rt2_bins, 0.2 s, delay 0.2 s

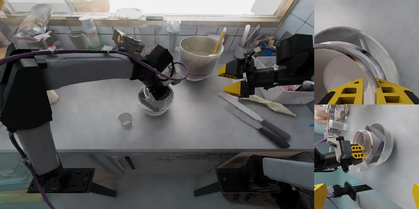R 275 -243 254, 39 77 -50, 10 -57 -81, 92. L 319 -34 137, 31 -38 -87, -86 -49 -10, 7. Camera -75 1 568, 61 -1 -79, 0 -100 1

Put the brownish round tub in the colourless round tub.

0 128 128 128 128 128 128 0 129 128 128 128 128 128 249
